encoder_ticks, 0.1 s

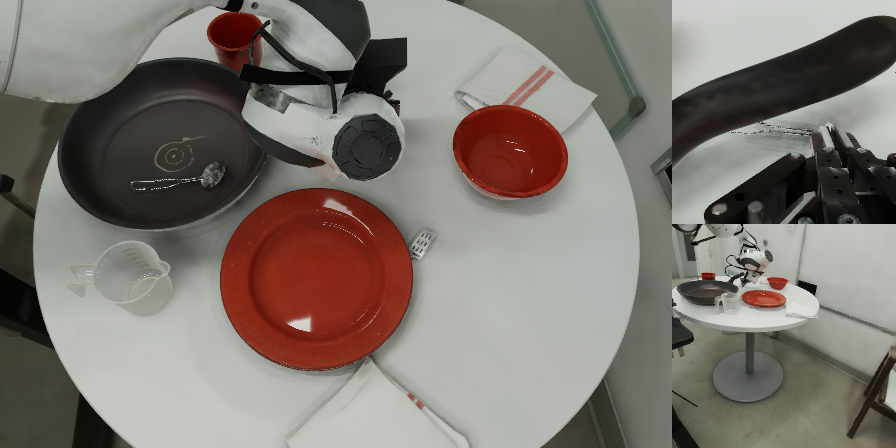R joints -8 85 21 -46 34 125 67, 771 192 24, 7 76 -65, 100 -8 1, 6. Camera 694 -344 640, 4 45 -89, 100 -7 1
1959,3011,2290,1522,2438,3468,2814,6

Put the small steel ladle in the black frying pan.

1974,2954,2223,1499,2381,3475,2875,0
